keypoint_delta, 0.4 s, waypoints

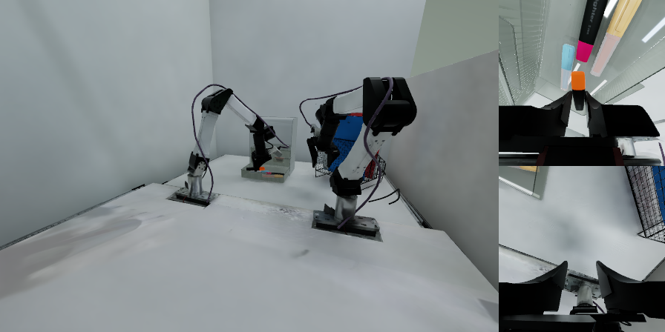R 309 246 839, -3 89 46, 100 0 6, 59. L 40 341 1085, 15 96 23, 14 21 -97, 24. Camera 399, 0 29 96, 100 0 0

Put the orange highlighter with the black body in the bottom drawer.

R500501500495499498504500500 L498519498505493524511503476
